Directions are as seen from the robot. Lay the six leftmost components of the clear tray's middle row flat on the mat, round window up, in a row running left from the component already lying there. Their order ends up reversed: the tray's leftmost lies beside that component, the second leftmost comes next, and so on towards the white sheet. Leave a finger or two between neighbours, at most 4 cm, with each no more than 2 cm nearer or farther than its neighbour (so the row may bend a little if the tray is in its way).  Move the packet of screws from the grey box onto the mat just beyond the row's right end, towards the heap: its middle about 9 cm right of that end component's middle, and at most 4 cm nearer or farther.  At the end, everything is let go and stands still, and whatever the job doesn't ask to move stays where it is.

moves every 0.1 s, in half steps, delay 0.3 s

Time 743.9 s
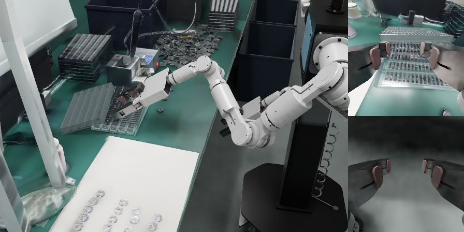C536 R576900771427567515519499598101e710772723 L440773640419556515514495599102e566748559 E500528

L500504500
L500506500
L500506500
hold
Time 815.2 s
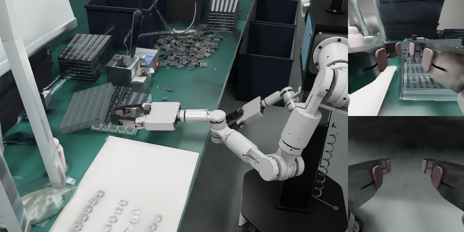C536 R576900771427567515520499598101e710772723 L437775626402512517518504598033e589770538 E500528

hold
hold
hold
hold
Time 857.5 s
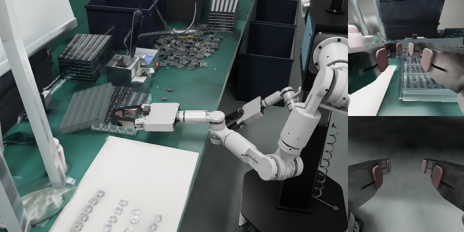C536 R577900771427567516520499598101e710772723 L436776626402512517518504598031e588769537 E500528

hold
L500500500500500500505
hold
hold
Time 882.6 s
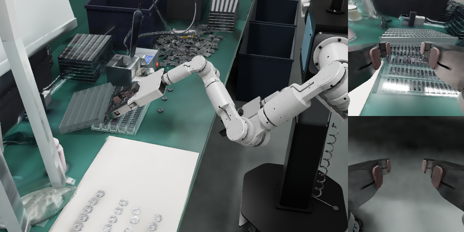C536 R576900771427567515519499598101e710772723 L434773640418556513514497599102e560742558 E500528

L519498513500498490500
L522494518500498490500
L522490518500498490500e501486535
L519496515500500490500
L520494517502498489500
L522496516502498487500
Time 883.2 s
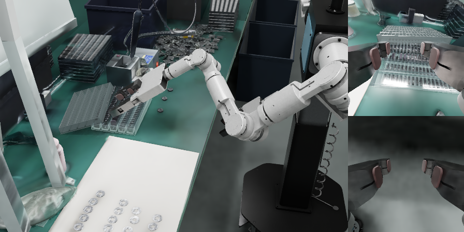C536 R576900771427567515519499598101e710772723 L439772643422562513512495599102e560739563 E500528

L522494518502498487500
L521494514500498488500
L520504510499498482500e479448516
L517512505499498476500e472432514
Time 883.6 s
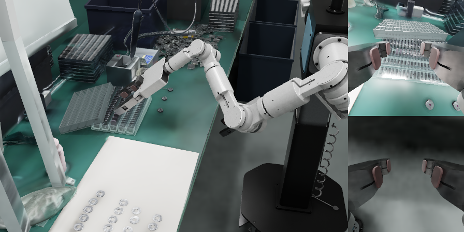C536 R576900771427567515519499598101e710772723 L444771646428569512510493599102e558733569 E500528

L508510498499498486500
L504514497
L502516500
L500512500e489486488
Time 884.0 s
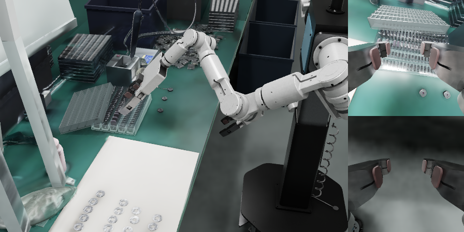C536 R576900771427567515519499598101e710772723 L447773647438577511507492599102e555725573 E500528

L500510500e487484486
L499506494
L504504499
L507502503
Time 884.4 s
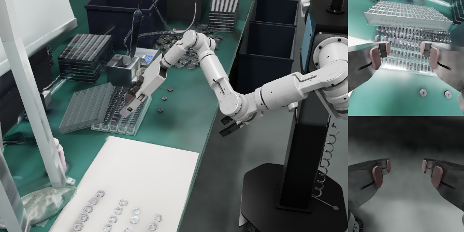C536 R576900771427567515519499598101e710772723 L448777648438578511508493599102e554724572 E500528

L509500504
L511500504
L511500504
L509502502e498494500
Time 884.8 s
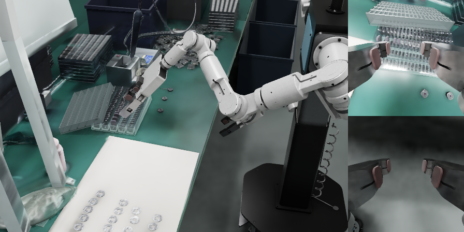C536 R576900771427567515519499598101e710772723 L448777647438578510507493599102e554724571 E500528

L509502504e498494500
L509500502
L507500503
L507502503
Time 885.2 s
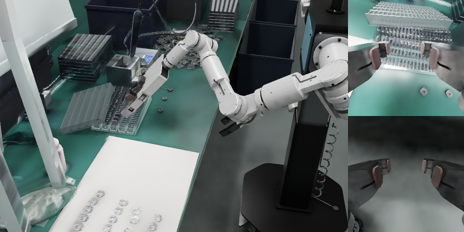C536 R576900771427567515519499598101e710772723 L450776648438578510508494599101e554725571 E500528

L502500502
L496498503
L494492501
L494484499
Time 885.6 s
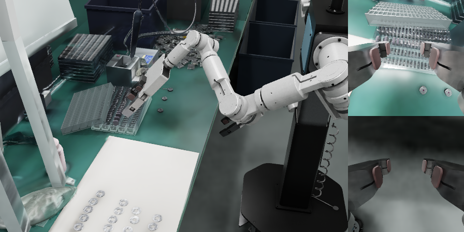C536 R576900771427567515519499598101e710772723 L451776648438578510508493599102e554724571 E500528

L491482494499500506500
L485482487499502515500
L485484485499504516500
L484488483501504516500
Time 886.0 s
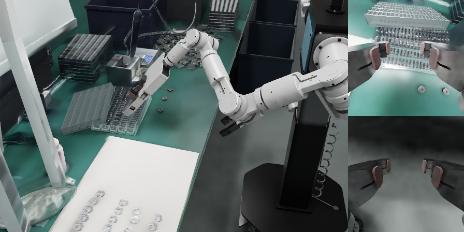C536 R576900771427567515519499598101e710772723 L450774649437577510508493599102e554725570 E500528

L492494489500502508500
L494500491499500504500e515528501
L490500490500502508500e520538498
L494504491502502508500
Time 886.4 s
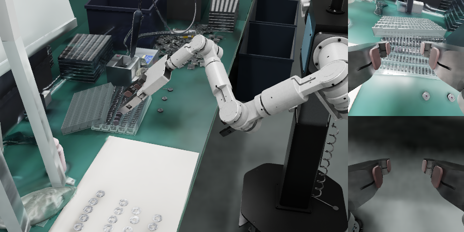C536 R576900771427567515519499598101e710772723 L447772645429570511510495599102e555730565 E500528

L494506491501500506500
L492502491499500506500
L494500491
L494502491501502504500e516526501
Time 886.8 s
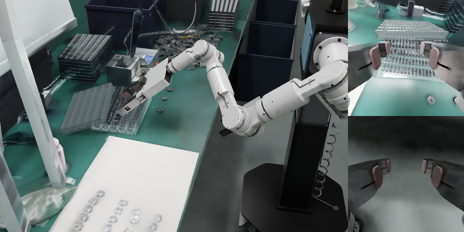C536 R576900771427567515519499598101e710772723 L445771644426566512511495599102e557735563 E500528

L493500493501502506500e521530502
L497506494
L497502494498500502500
L495500495499500504500
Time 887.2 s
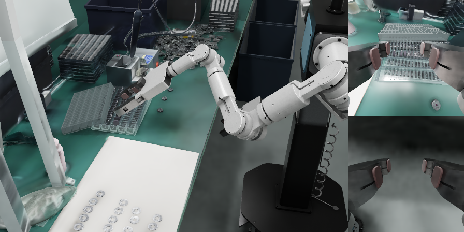C536 R576900771427567515519499598101e710772723 L443772641423563512512496599102e559739561 E500528

L497500496
L497500496500500502500e513518502
L497500496e515520505
L497504496501500504500
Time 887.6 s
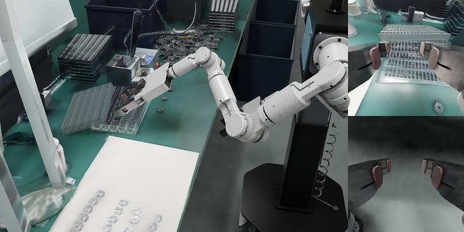C536 R576900771427567515519499598101e710772723 L442771641422561512513496599102e561741561 E500528

L498504498
L498506498500500502500
L496502499501500504500
L495504497
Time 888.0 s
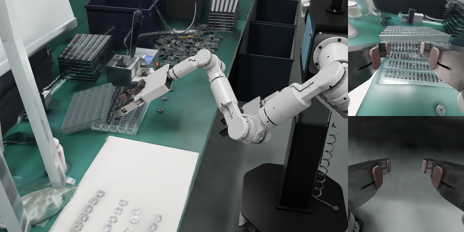C536 R576900771427567515519499598101e710772723 L442772641420559513513496599102e562744561 E500528

L497506496501500504500
L497502496e516520501
L498504498498500502500e515516505
hold
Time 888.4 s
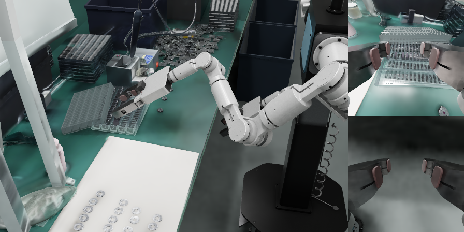C536 R576900771427567515519499598101e710772723 L441772640419557513513496599102e564746560 E500528

hold
hold
hold
L500502500
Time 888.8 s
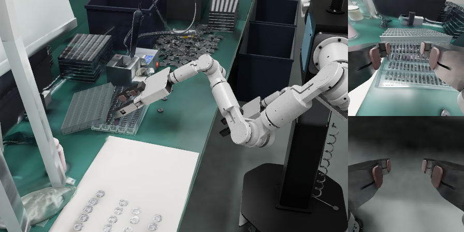C536 R576900771427567515519499598101e710772723 L440772640418556513513496599102e565748560 E500528

L500504498
L500504498
hold
hold
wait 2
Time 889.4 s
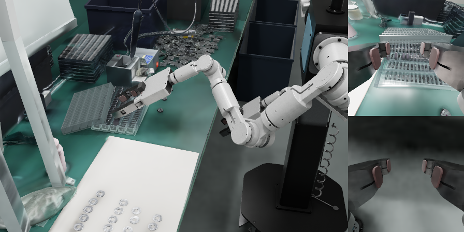C536 R576900771427567515519499598101e710772723 L441772641418556513514496599102e565748560 E500528

L500502500
L498506500
L498506502
L498504500
L500504500
L500504500
L500506498
L500504498
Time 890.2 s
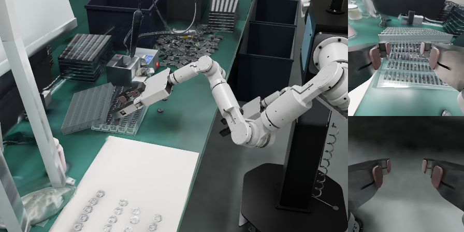C536 R576900771427567515519499598101e710772723 L440773641418555513514496599102e566748560 E500528

L500506500
L500504500e509510504
L500506500e511510502
L500504500
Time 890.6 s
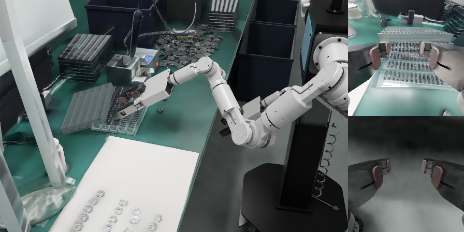C536 R576900771427567515519499598101e710772723 L440774641418555514514496599102e566749560 E500528

L500504500
L500506500
hold
hold
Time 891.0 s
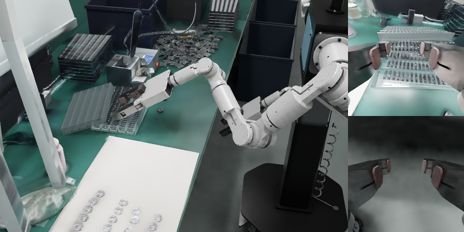C536 R576900771427567515519499598101e710772723 L440775641418555513514497599102e567750560 E500528

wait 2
L498500498502500498500
L495502497501500494500
L494500499498500492500
L494498501498500492500
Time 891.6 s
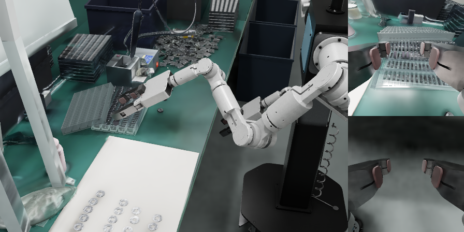C536 R576900771427567515519499598101e710772723 L440775641418555514514496599102e566749561 E500528

L494496501499500494500
L494498501499500494500
L496500501499500494500
L496498501501500494500e479474498
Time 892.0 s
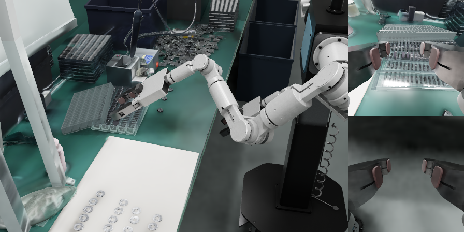C536 R576900771427567515519499598101e710772723 L439775641421560513514497599102e564745562 E500528

L496500501e482478491
L494498499
hold
L498500500
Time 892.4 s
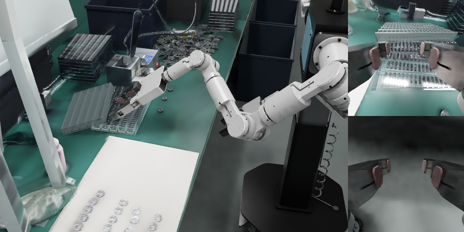C536 R576900771427567515519499598101e710772723 L438775641423563513514496599101e562742563 E500528

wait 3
L502498500
hold
hold
L500502500
L498504502
L498502502
Le493492495
L502500500e495492495
L502498498
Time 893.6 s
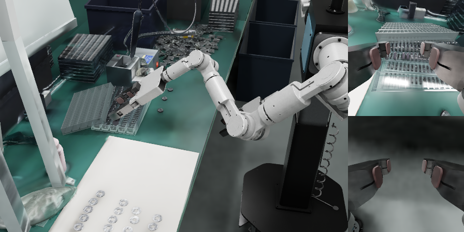C536 R576900771427567515519499598101e710772723 L438776641423563513514496599102e561741563 E500528

hold
hold
L500502500
L498502500
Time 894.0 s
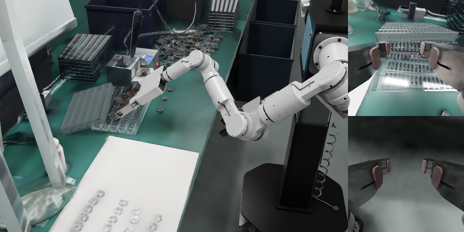C536 R576900771427567515519499598101e710772723 L438776641423563513514496599102e560740562 E500528

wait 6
L500500500498500492500
L502500500497500486500
L500494502499500494500
L498494502
L498502500
L496502501
hold
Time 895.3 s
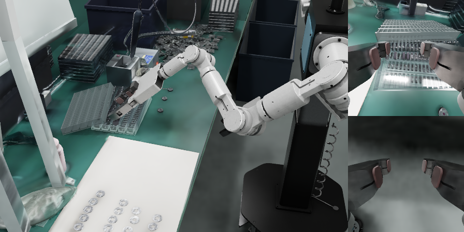C536 R576900771427567515520499598101e710772723 L437776641427567512514497599102e558736564 E500528

hold
L502500500499500494500
L502498500498500490500
L500496498e485474499
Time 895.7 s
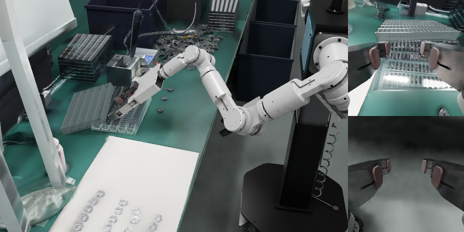C536 R576900771427567515519499598101e710772723 L437776641427568512514497599102e558735565 E500528

L498496500e490486492
L496500499
L496502501
hold
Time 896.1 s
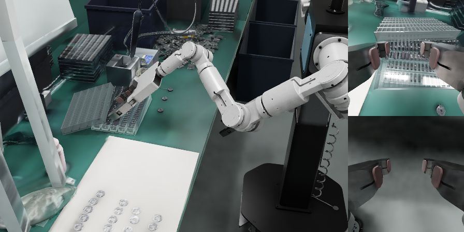C536 R576900771427567515519499598101e710772723 L438776641430570512514497599101e556732565 E500528

hold
L502498500
L504496499500500498500
hold
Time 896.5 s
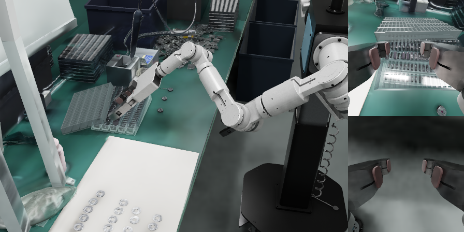C536 R576900771427567515519499598101e710772723 L437776641430570512513497599102e556732565 E500528

hold
L498502498
L496504499
Le493490493
Le493490493
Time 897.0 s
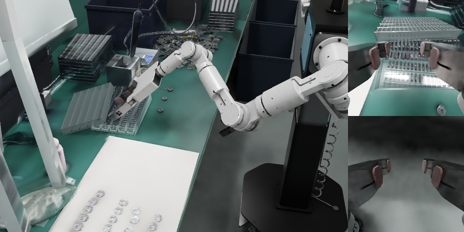C536 R576900771427567515519499598101e710772723 L437776641430571512514497599102e556731565 E500528

hold
hold
hold
hold
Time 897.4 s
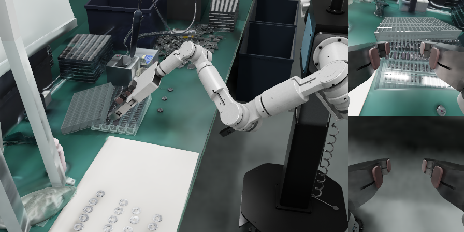C536 R576900771427567515519499598101e710772723 L437776641430571512513497599102e555730564 E500528

L502498500
L502496500
L498494500
L494490501
L498480502502500510500
L506474499504500522500
L508490498503500516500
L502500498503500516500
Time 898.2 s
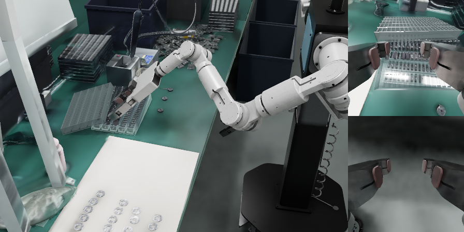C536 R576900771427567515520499598101e710772723 L436773641427567512513497599102e556733562 E500528

L494492501505500524500
L498498500501500514500e527542495
L504510497e516520509
L504502501
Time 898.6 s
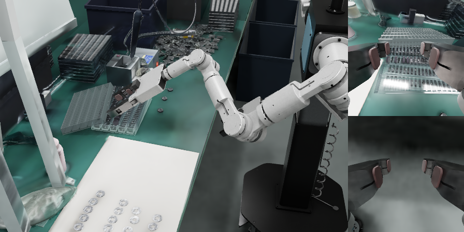C536 R576900771427567515520499598101e710772723 L436771641418556513513496599102e559739559 E500528

hold
hold
hold
L502500500
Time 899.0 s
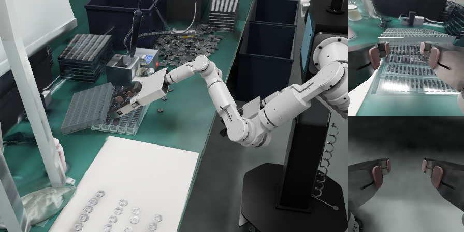C536 R576900771427567515519499598101e710772723 L437773641418556513513496599102e562744558 E500528

L504500499
L506500501
L506500499e514514509
L506500499e516516511
L506502501
L506502499
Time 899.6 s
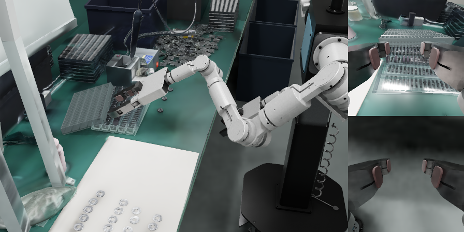C536 R576900771427567515519499598101e710772723 L437772641418555513514497599102e562744558 E500528

L506500499
L506500501
L504502499
L504502499
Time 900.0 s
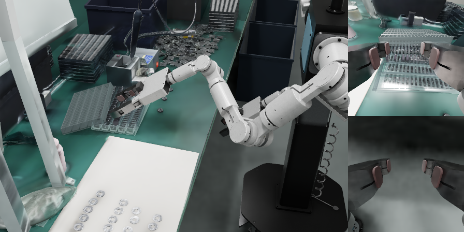C536 R576900771427567515519499598101e710772723 L439772641418555513513496599102e564746560 E500528

L504502499e509510506
L502504500e512510508
L502504502
hold
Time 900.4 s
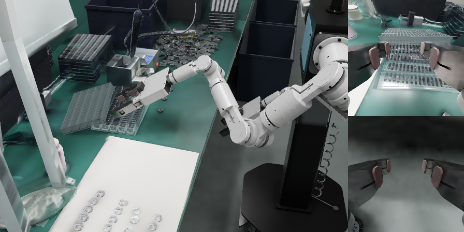C536 R576900771427567515519499598101e710772723 L439773640418555513513497599102e565747560 E500528

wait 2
L502502500
L502504502
L502506502
L502506502
L500506502
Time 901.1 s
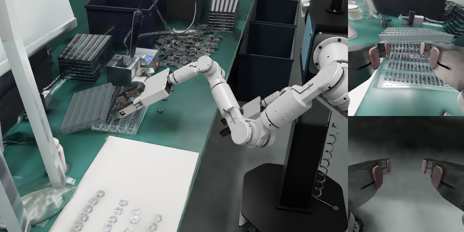C536 R576900771427567515519499598101e710772723 L440774640418556513513497599102e566748560 E500528

L500504500
L500504500
L500504500
L500504500
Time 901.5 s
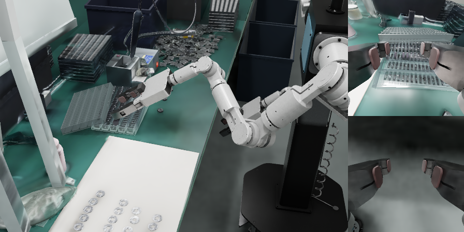C536 R576900771427567515519499598101e710772723 L440774641418555513514496599102e566749560 E500528

L502506500
L502506500
hold
L500502500
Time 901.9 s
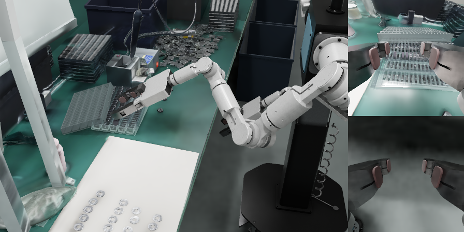C536 R576900771427567515519499598101e710772723 L440775641418555514514496599102e566749560 E500528

L500504500
hold
hold
hold
hold
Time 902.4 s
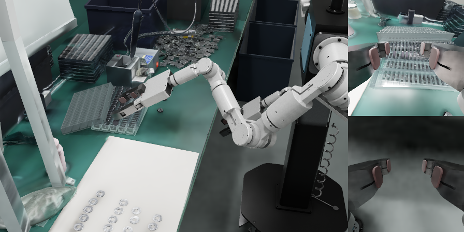C536 R576900771427567515519499598101e710772723 L440775641418555514514496599102e567749560 E500528

L498504500
L496504501
L496502501
L496502501
hold
L498500500
